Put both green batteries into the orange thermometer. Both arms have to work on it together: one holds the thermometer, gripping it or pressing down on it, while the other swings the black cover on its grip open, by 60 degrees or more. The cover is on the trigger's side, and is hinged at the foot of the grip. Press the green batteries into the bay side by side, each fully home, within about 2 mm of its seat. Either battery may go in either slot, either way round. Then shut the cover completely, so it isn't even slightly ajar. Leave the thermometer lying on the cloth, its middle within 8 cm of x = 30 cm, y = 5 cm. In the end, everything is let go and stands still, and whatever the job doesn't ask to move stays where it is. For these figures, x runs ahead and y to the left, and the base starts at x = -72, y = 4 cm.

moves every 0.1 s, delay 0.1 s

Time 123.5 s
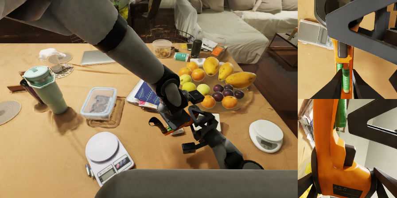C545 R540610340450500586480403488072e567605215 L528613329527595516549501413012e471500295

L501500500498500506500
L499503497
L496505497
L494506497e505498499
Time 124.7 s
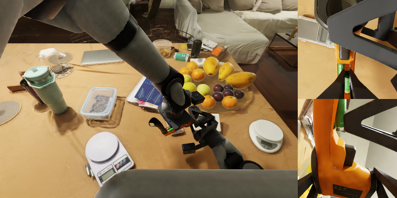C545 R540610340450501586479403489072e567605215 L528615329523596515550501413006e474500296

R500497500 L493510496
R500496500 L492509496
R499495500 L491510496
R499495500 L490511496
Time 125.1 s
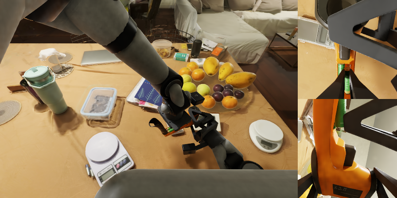C545 R541611339450502587479403490072e567605214 L528616329525596515550501413007e474501296

R499495500 L489512495
R499494500 L489512495
R499493500 L487513495499501503500
R499493500 L500500500500500500500
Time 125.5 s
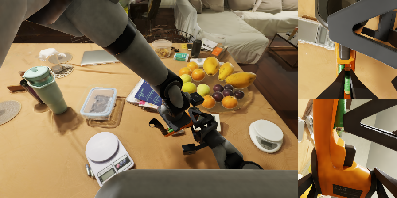C545 R541612339450503587478403490072e567605214 L528617329525595515549501413007e474501297

R498493500 L500500500
R498493500 L498501499
R499496500 L495504498
R499496500 L496504498
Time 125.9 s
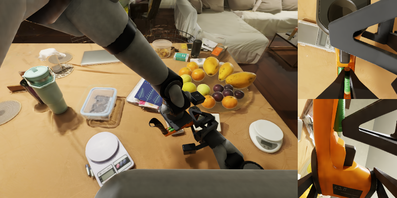C545 R541611339450502587478403489072e567605214 L529616330527595516549501413007e474501296

R499497501 L494503497499501502500
R499497501 L492502496499502502500
R499497500 L490502495499502503500
L488503494499501504500
L488505494498501505500
L488506493498501505500
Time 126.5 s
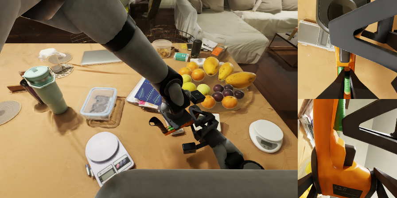C545 R541610340450500586479403488072e567605215 L529614330526595516549501413007e474500296

L487507492498500505500
L488507492498500504500
L488507493498500504500
L489507493498501504500
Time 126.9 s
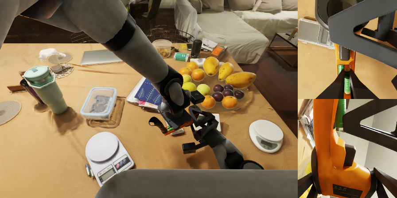C545 R540610339450500586480403488072e567605215 L528614329525596515549501413007e474500296

L489507494498500504500
L489507494498500503500
L489507494498500503500
L489507494498501503500
L490507494498501503500
L490507494498500503500
L490506494498500503500
L490506495498500503500
L489507493499501504500
L488507492498501504500
L487509491498500503500
L486511491498500503500
L487510491498500503500
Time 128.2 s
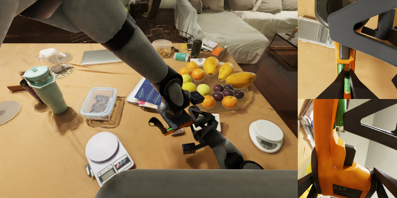C545 R540610339449500586480403489072e567605214 L527615329525596515549501413007e474500295

L487511491498501503500
L487513491498501503500
L487513491498500504500
L487511491498500504500
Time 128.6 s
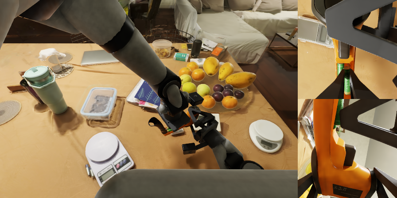C545 R540610339449500586480403489072e567605214 L527616328525596515549501413007e474500296

L488508493498500504500
L489508493498501503500
L489508493498501503500
L489508493498500503500
L489508493498500504500
L489508493498500503500
L488508493498501503500
L489508493498501503500
L491494494498500504500
L493480494498500504500
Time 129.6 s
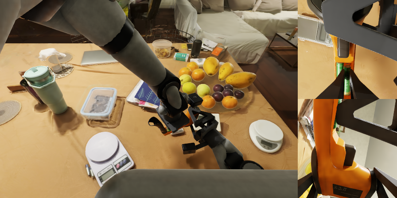C545 R540610339449500586480403488072e567605215 L526616328524596515548501413007e473499295

L494462495500500500520
R499505498 L497451501504500495520
R498505498 L489450501506500492533
R499505498 L485452499507500489523
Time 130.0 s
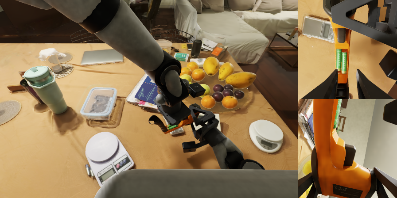C545 R541608340450499587480403487072e567605215 L524601326527595516549501413032e468491286

R499504498 L481467496509500486513e452490464
R499503499 L475483492510500485500e448502469
L471495486508499485500
L475495486508499484500
